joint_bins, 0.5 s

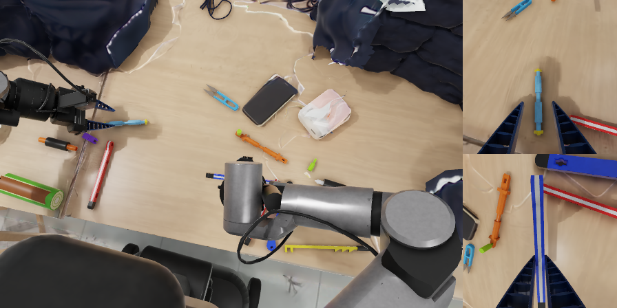R joints -82 -56 98 -125 130 -66 -85, 314 -111 74, 27 4 -96, -95 -13 -27, 12. L joints -27 65 -37 -72 -57 -57 2, 389 275 58, 22 -67 -71, -95 -31 0, 40. Camera 189 -120 911, 21 6 -98, 26 -97 0

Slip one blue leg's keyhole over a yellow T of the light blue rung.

134 141 119 152 110 126 190 0 128 128 128 128 128 128 128 103
